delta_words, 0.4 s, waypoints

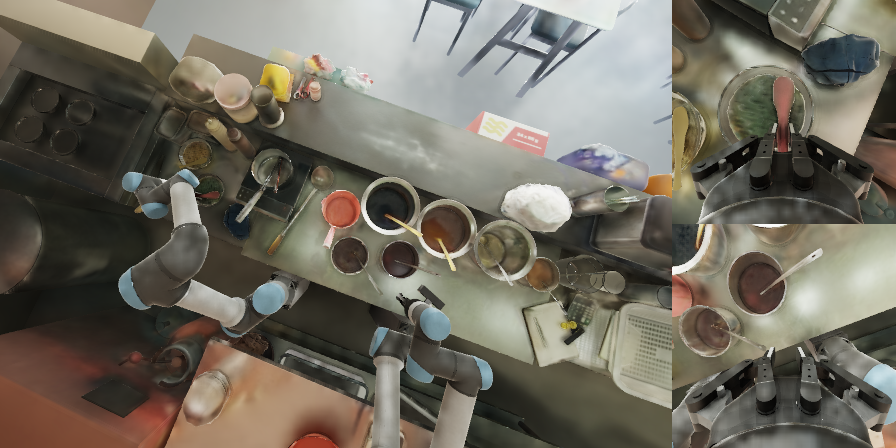R 268 992 -179, -1 100 2, 74 2 -67, 34. L -677 1188 291, 34 94 4, 12 -1 -99, 16. Camera 1257, 0 99 13, 100 0 0

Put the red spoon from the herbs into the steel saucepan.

R right 0 open 1 L right 134 up 117 away 41 tipnear 7 ccw 20 tipleft 11 close 16
